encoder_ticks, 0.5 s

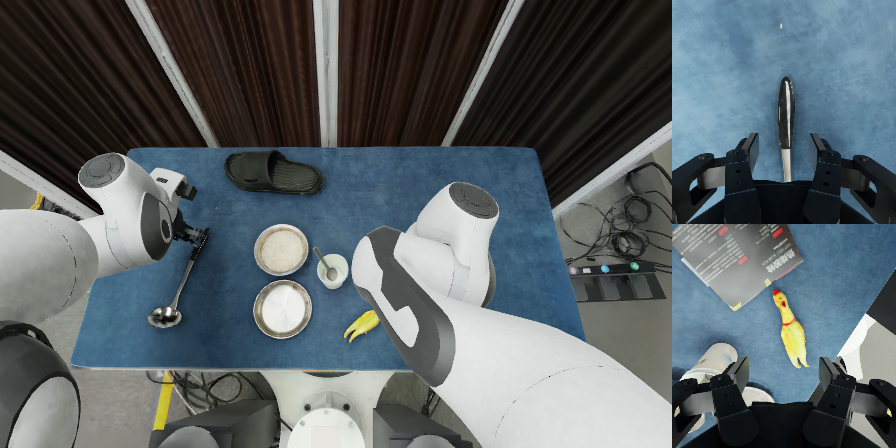R joints -9 -12 19 -155 25 133 13, 343 -151 149, -19 22 -96, -91 -40 9, 62. L joints -25 12 30 -143 -15 154 -10, 470 313 84, 2 0 -100, -29 -96 0, 45. Camera 194 -50 893, 37 1 -93, 3 -100 0
1948,1917,2262,280,2328,3559,2191,62,1767,2190,2393,420,1879,3800,1933,45

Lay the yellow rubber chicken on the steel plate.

1974,1987,2252,249,2389,3638,2020,62,1744,2056,2436,413,2044,3691,1813,45
